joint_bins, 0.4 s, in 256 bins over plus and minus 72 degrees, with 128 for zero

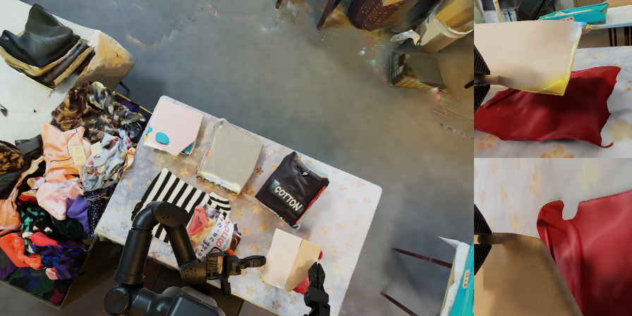R joints -109 -134 105 -142 88 -53 16, 323 -428 138, 71 4 -70, -5 100 1, 9. L joints 93 167 54 -144 -23 69 -11, 251 -204 119, 40 -81 -42, -1 45 -89, 10. Camera 464 17 1389, 13 5 -99, 40 -92 0

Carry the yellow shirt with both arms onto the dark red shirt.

133 127 150 137 158 149 111 0 147 137 120 148 123 130 140 0
